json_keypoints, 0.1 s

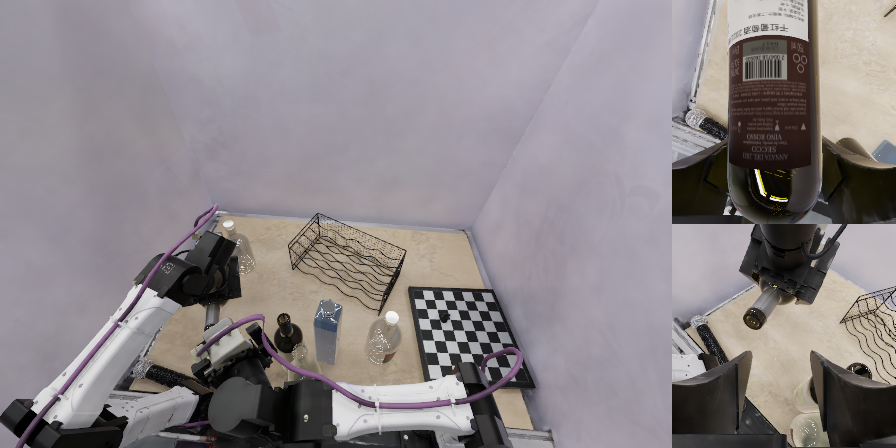R 91 173 325, 75 64 -19, 66 -74 12, 63. L 228 287 252, 51 29 -81, 36 -93 -11, 74. Camera -94 -27 873, 70 3 -72, 8 -100 3
{"right": {"points": [1.9, 96.6, 348.5, 63.9, 203.9, 320.7, 118.9, 142.5, 330.2]}, "left": {"points": [167.0, 252.4, 349.9, 244.5, 243.7, 247.4, 211.2, 330.5, 257.6]}}

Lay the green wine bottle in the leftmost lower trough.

{"right": {"points": [21.9, 66.2, 378.8, 73.8, 171.1, 329.1, 132.4, 111.2, 334.9]}, "left": {"points": [177.4, 245.5, 319.6, 249.2, 240.0, 220.1, 243.3, 292.0, 227.0]}}
